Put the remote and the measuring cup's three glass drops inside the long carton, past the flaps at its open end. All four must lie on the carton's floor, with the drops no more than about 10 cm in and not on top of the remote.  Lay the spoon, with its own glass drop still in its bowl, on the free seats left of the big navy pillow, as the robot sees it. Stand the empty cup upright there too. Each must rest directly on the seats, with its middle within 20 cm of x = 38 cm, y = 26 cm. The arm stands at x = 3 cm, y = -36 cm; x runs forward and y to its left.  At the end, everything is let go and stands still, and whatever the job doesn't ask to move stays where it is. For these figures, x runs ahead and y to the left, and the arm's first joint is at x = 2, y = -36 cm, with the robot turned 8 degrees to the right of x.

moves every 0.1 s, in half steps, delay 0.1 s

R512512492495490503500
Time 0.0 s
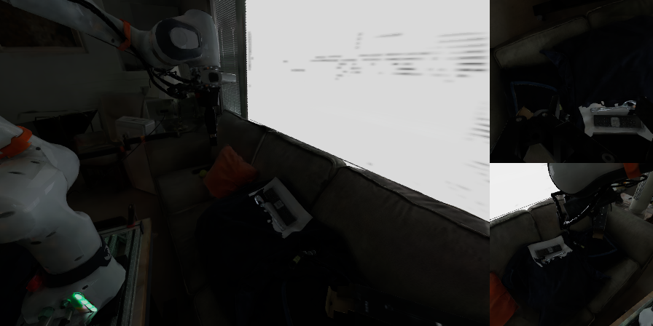C527 R473561396505598481483519597087e379472333

R524526481490478503500
R541542470485464505493
R553554464480456506493
R563560461479450508492
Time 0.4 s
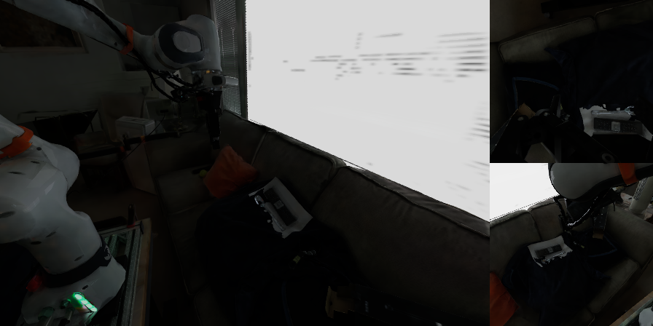C527 R476565392506597476471525592080e382471334

R567564459478448509500
R569564460478446509493
R569562460478446509500
R568562461478446509493
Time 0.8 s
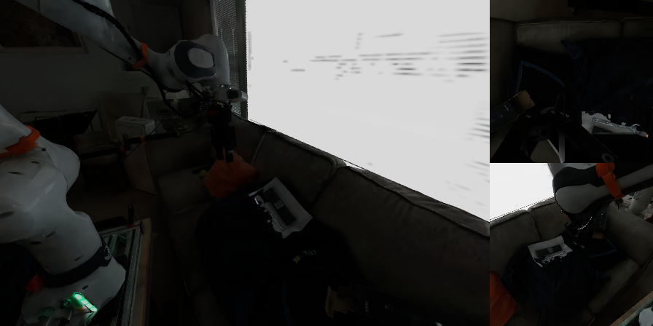C527 R484575386509594466448533578072e390471337

R568560461478446509500
R568560461479446508492
R568560461479446508500
R567560459479446508494
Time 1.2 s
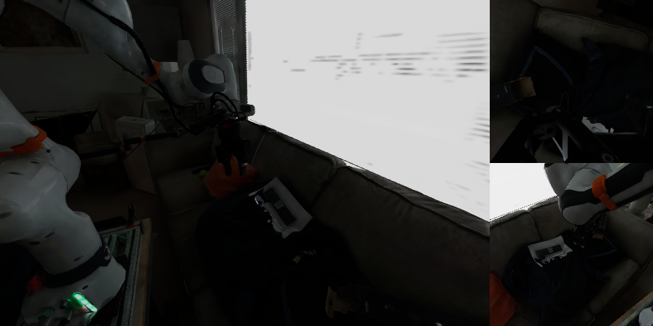C527 R492582380514590459430538561066e398471339

R565562460478446509500
R566562462478446509493
R566562462478446509500
R566562462479446508493
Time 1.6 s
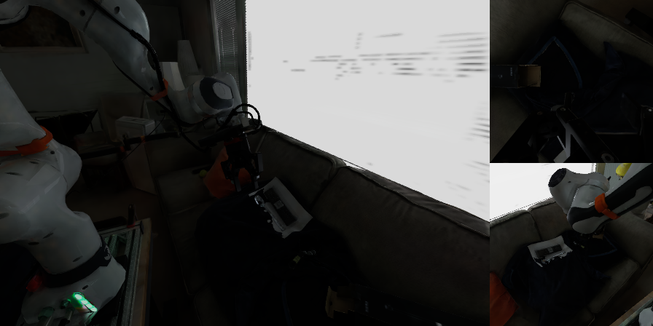C527 R502592373523585453415541532056e406472341

R566562462479448508500
R564562463479448508494
R564562463479448511500
R562562464479446511492
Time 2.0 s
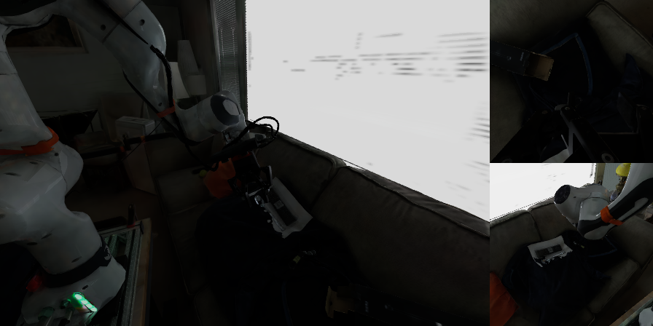C527 R510600367533580450409540505049e415474343

R565564465479446511500
R565564465479446511493
R562564464479448511500
R563564466480448510493
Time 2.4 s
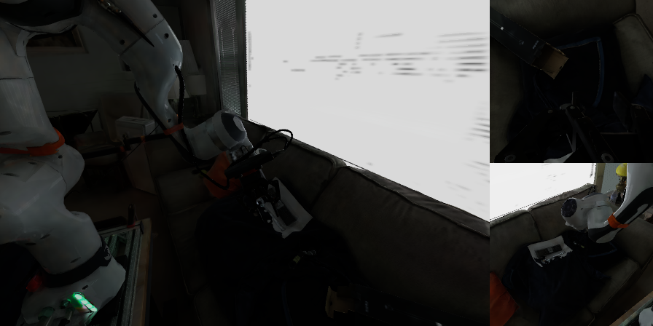C527 R517608362541576450409536479043e422476343

R566564466480448510500
R569564467480448510493
R571564468479448511500
R572564470479448511492
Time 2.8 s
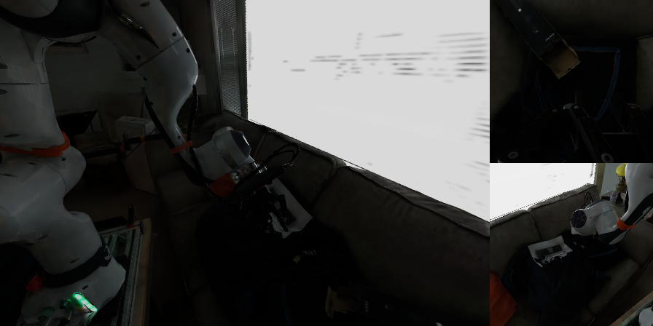C527 R525617355551572453417528453035e431480343

R572566470479446511500
R572566470479446511493
R572568470479448511500
R555550481487464509500
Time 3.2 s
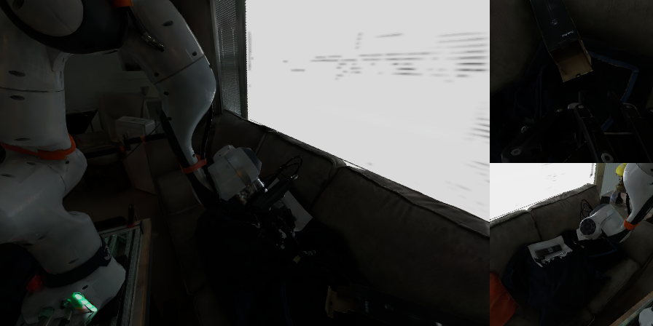C527 R533625349560569459431518430027e439484342

R553548484488466508493
R550542488488466508492
R547540487488466508495
R537532490492476506500
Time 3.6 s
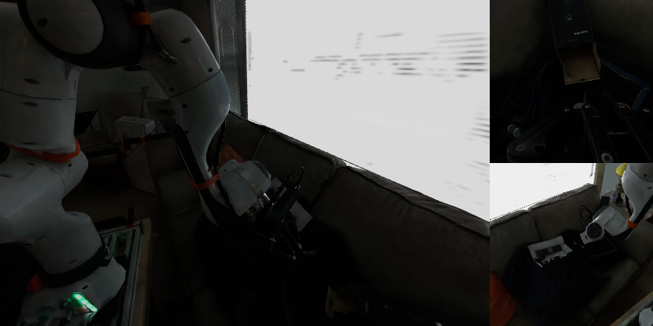C527 R539632346564568464444510418017e446489341

R533528490494478505500
R530526494494480505500
R530522494494480505500
R528522493496482505500
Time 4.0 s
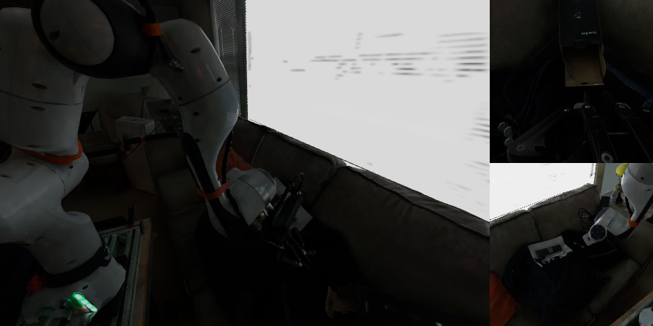C527 R543635344566567467452505412017e450492340

R526520494496484505500
R526520494496484506500
R524520494496484506500
R524518494497486504500
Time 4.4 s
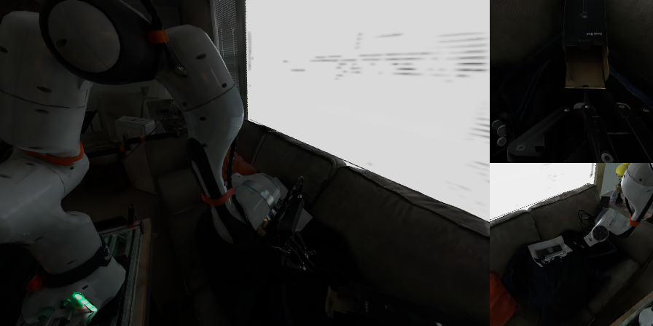C527 R545637342568567470458502409017e452494339

R518514495499490503500
R515510499499494503500
R512508501
R511504503
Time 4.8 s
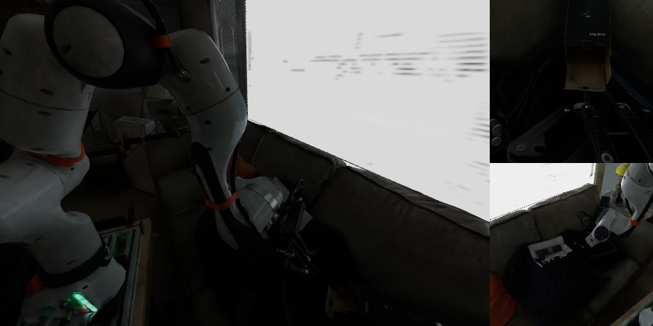C527 R546639342568567471461500408017e453495339

R510504502
R510504502
R510504502
R506504499
R504504498
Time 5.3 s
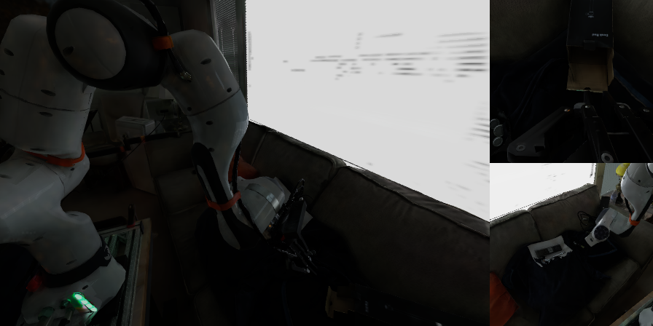C527 R547639342568568472462500407017e454496339

hold
hold
hold
hold
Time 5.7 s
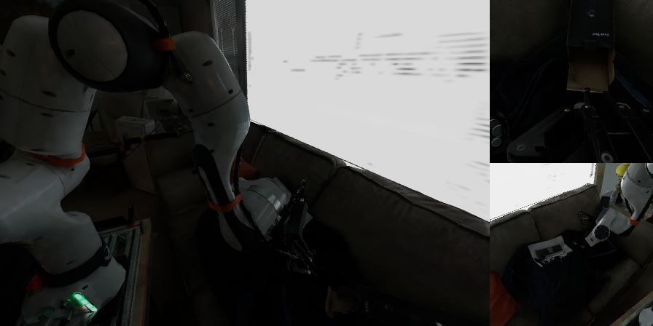C527 R547640342568568472462500407017e455497338

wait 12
R508522489503496505500
R518548478505494511500
R538564465506492517500
R558576455507492519500
R561570460506494517500
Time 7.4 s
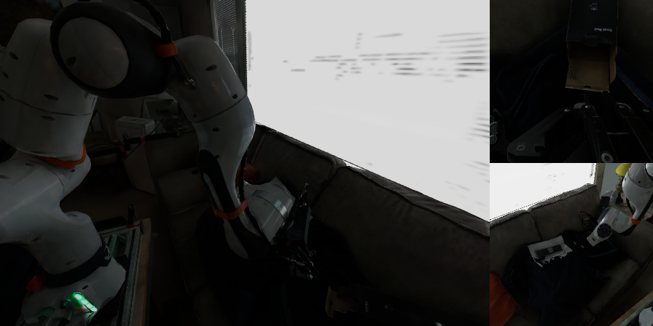C527 R549643339565572476465500406017e457499336

R565574469505494515500
R562572477505492513500
R550560488503494510500
R546558492504496507500
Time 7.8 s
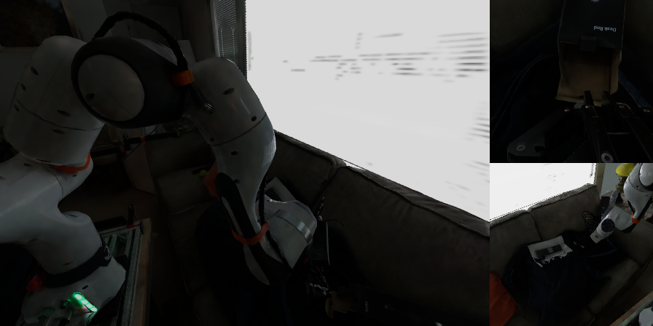C527 R557651333561577480469500405017e464508332

R538556496503500505500
R530546498
R528542497
R527538495
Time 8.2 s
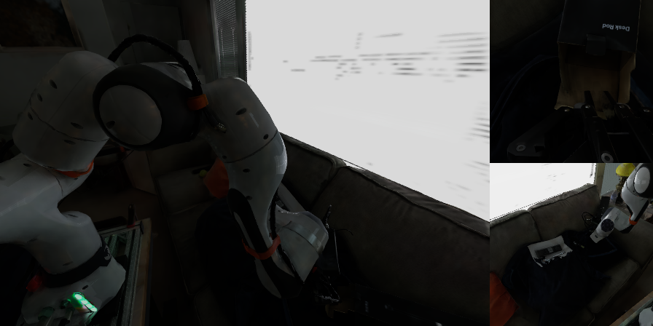C527 R562658333560578481470500404017e468515331

R524534494
R522530495
R525516496
R528504497
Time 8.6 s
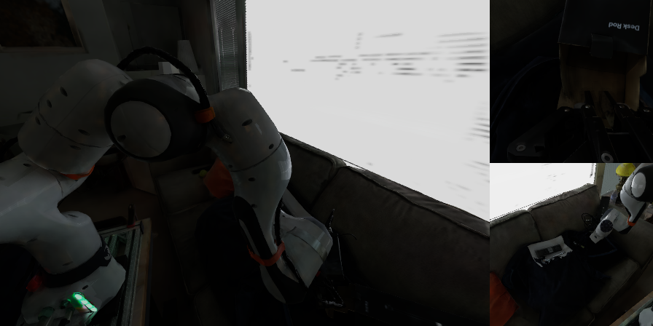C527 R564660332560578482470500404017e469518331

R521500498501502502540
R515502499501502502540
R509506500501502502540
R504510500501502502540
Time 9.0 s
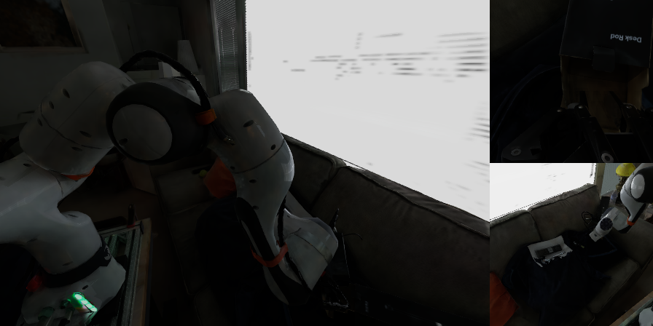C527 R567659332559578482470500404034e470519330

R503510501501502502540
R503510501501502502540
R503510501499502503532
R504508503500500500524
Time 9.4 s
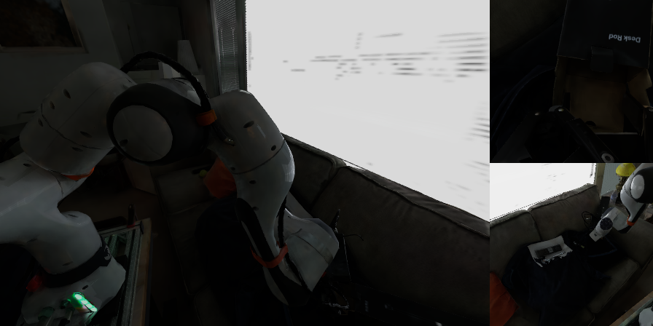C527 R567660331559579481469500405068e470520330

R504504507500498500516
R501500511500498500507
R501498511
R501498506
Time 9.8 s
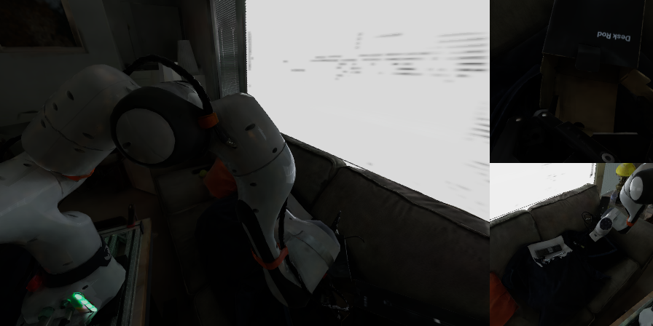C527 R567661331558579481470500405087e470521331

hold
R498500496
R499500494
R498500492
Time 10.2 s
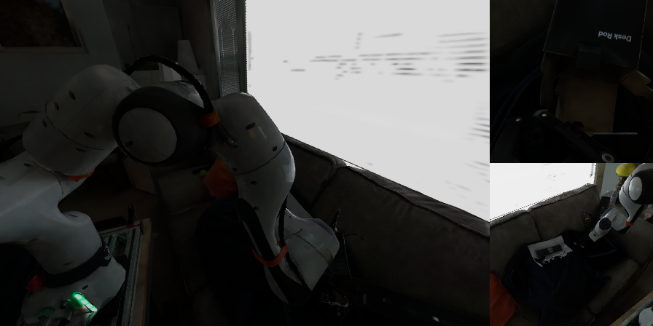C527 R567661333559579482470500404087e470521331

R499498494
R499498494
R500498496
R498498496
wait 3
R490488503500500500487
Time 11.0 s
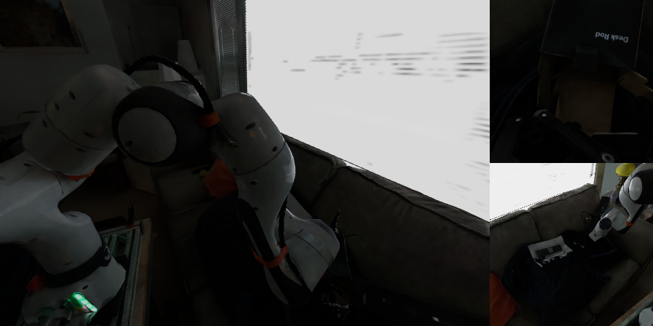C527 R567661332559579482470500405087e470521331

R482476505500500500487
R466450508500500500483
R451426514500502500492
R439402526500502500493
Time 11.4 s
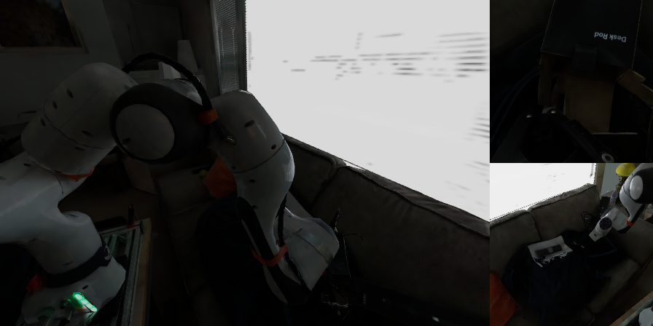C527 R566659332558579482470500405071e469519332

R430386538
R433384566
R436390586
R443408594
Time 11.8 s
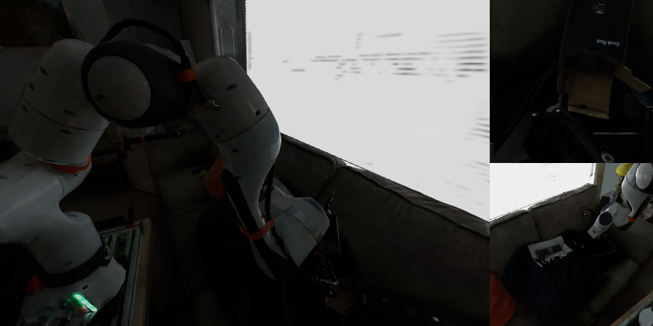C527 R561646340558579483469502405067e463507335

R447426590496500500500
R453440575495504498500
R462462540495504498500
R464468539495508498500
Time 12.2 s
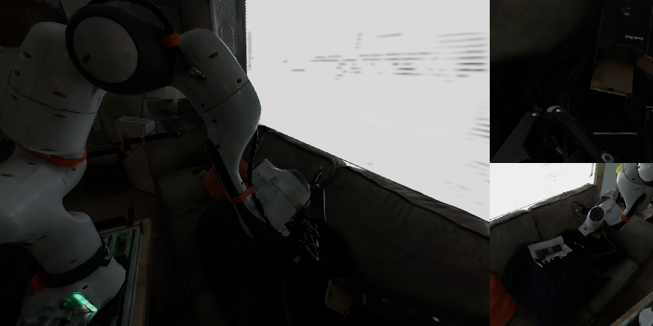C527 R556635356558580484469504405067e455498342

R462472544499510498500
R459470561501514497500
R464474548499510498500
R462476553499512498500
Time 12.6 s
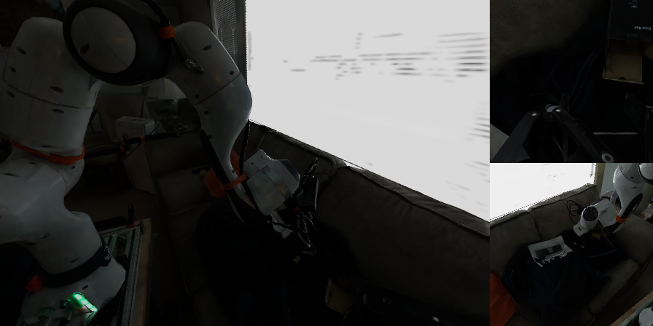C527 R552632365558580484464507407067e452495345

R458480555501516497500
R455480566504520495500
R460484550503516496500
R457484553504520495500
